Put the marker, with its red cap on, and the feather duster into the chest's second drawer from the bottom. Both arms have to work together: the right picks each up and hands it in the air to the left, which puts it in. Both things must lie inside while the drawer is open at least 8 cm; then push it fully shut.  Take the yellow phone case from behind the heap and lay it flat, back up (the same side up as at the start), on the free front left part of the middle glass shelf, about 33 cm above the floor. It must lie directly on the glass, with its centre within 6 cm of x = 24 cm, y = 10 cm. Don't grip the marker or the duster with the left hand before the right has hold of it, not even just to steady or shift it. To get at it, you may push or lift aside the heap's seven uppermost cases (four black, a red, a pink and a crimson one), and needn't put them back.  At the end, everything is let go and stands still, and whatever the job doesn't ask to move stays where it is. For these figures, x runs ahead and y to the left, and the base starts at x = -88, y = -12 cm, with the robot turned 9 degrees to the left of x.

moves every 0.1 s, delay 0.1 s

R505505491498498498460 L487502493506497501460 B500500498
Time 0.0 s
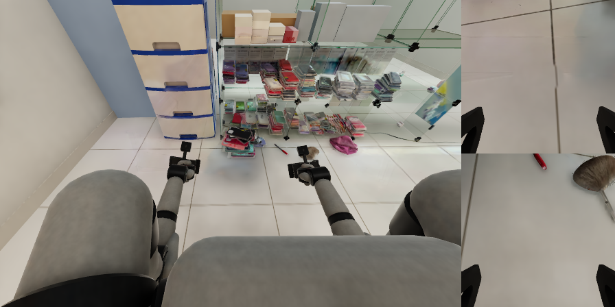C547 R584658379514569571598478501089e571601264 L441653384488565575598520499089e452601266

R511509482496496497460 L474502490513494502460
R510510481496496497465 L474507486510494502470
R509511480496496497485 L476510484509494502490
R509511479496495497500 L472505487513493502500e513508485
R509510482496496497500 L475504489510493502500e514507490
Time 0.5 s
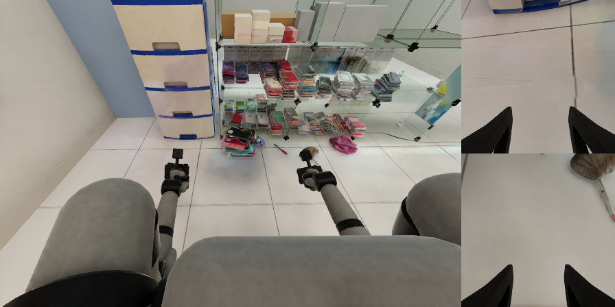C547 R588661372514571569596474507039e576601259 L430653379480549585597522511044e453604258

R509511480496496497500 L481509487509494501500
R509510479496495496500 L479505488514494500500
R509509481496496497500 L476505488511494501500
R508511480496496497500 L475507486510493501500
R509510479496496497500 L474503488513493501500e509500511
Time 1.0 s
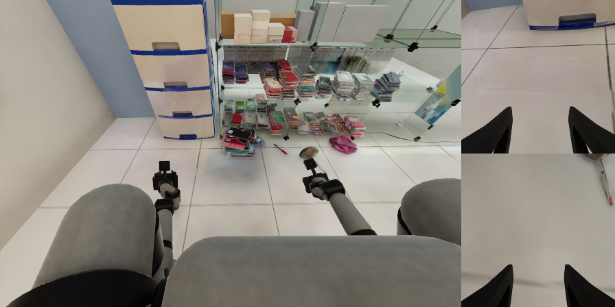C546 R593670363514575565594470515039e582605253 L417661371469531590594521525044e457610254

R509509482496496497500 L476502490511493501500e509499512
R509509480496496497500 L480501493511495501500
R510507479496495497500 L480499495515495501500
R509508481496496497500 L478499494511495501500
R511508481495497497500 L477498495511495502500
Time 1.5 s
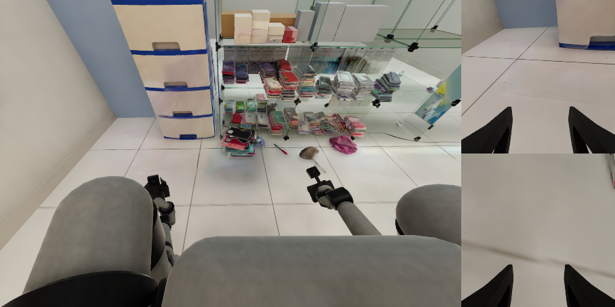C546 R597675353514579560591467523039e587603247 L403666362457512590590517541044e457609262

R511507480495496497500 L473495495515494502500
R510509482496497497500 L475498496512495502500e489512521
R509517477495496498500 L477502495510495501500
R503514485497497499500 L488507497508497501500
R508513483495497498500 L484507493509497501500
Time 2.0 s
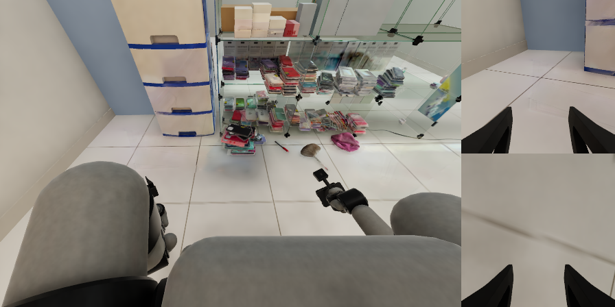C547 R606669345515582555588464530039e597599240 L394657357448494585585510552044e454602272

R503509490497498499500 L489505497508498502500
R504509491 L489505497506498502500e494518502
R504512484496497499500 L484505493508496501500e491518503
R503510485496497499500 L486505495507497501500
R507512483495497498500 L481503493508496501500
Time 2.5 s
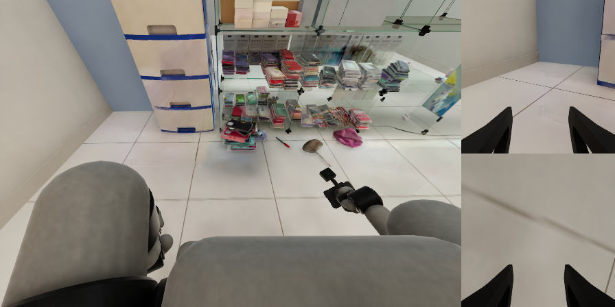C547 R610661339516584552586463534039e603596234 L388650353444484581582505558044e454603272

R501511488497498500500 L489503499508498502500
R502510489497498499500 L492504499507498502500
R503512483495497499500 L498501496505504502500
R504511485496497499500 L502494492503507501500
R506511480495497498500 L507493481501510501500e507527442
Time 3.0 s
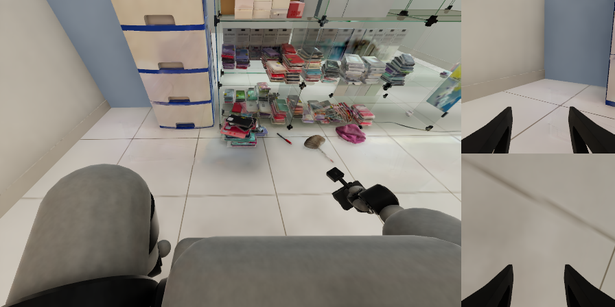C546 R612652334517586548585463538039e606589231 L383637353443473578581500559044e452601270

R508510474493496498500 L511494473501514500500
R511510470492495497500 L509492472501516501500
R503508481495496499500 L506494485501510501500
R501508483495496500500 L506495488500509501500
R503507483495496499500 L507489489502510501500
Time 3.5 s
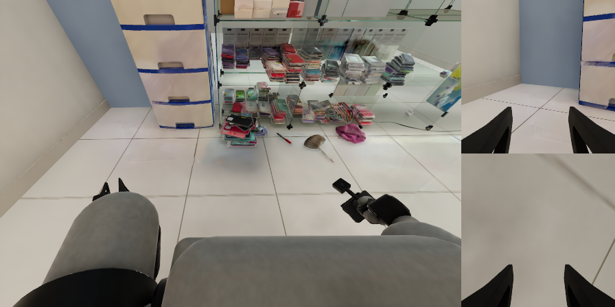C546 R618656322519590539581463545039e609584225 L386632341461470587591500541044e452609244

R506507482495497498500 L505488486502510502500
R500506488497497500500 L502498490500505500500
R500504491498497500500 L502497493500505500500
R501503492498497499500 L504494495501506500500
R501504491498497499500 L503492495502505501500
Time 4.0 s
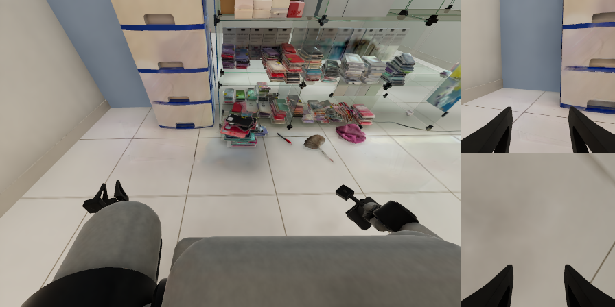C546 R620658315519592534579465550039e610582222 L388627337473468591596500529044e450608235

R501503492498498499500 L502498493501504501500
R501503493498498499500 L502497494501504501500
R500503494498498500500 L501495495501504501500
R501503493498498500500 L502494496501504501500
R501502494 L502496496501503501500
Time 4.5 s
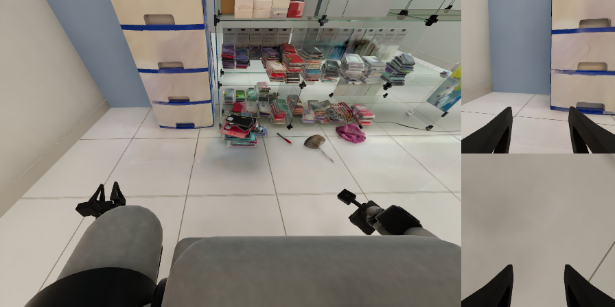C546 R622659312520593532578465552039e610581220 L389626334479467592597500522044e449607232

R500502497 L501498498
R498502499
R497501500
R498501500 L500498501
R498501500 L500498501
R498501500
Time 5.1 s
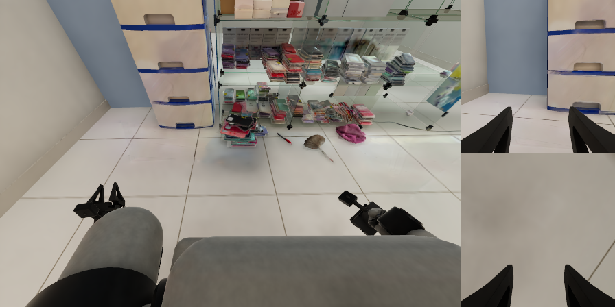C546 R622660311520593531577466553039e610580219 L389625333481467592598500520044e448607230

hold
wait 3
B505500499
B510501498
B515501498
B518501497
